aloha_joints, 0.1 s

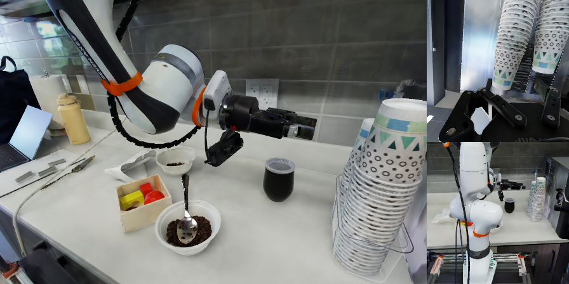R joints -22 2 19 -142 -93 98 135, 455 -283 283, 7 -99 -10, 99 8 -14, 76. Camera 59 -323 425, 76 50 -41, 53 -85 -4
[-0.391, 0.042, 0.324, -2.482, -1.628, 1.715, 2.360, 0.91]

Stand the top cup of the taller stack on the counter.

[-0.394, 0.180, 0.305, -2.435, -1.752, 1.508, 2.548, 0.91]
